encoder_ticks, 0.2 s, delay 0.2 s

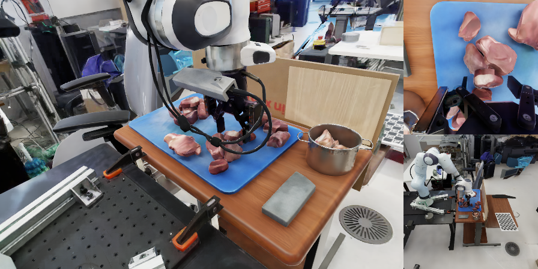R joints 1 23 -3 -133 0 157 -4, 522 -21 41, 0 -1 -100, -4 100 -1, 74. Camera 169 -349 358, 52 66 -54, 73 -67 -11
2061,2313,2011,540,2048,3834,2002,74

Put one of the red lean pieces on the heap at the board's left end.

2059,2317,2013,545,2057,3832,1998,75
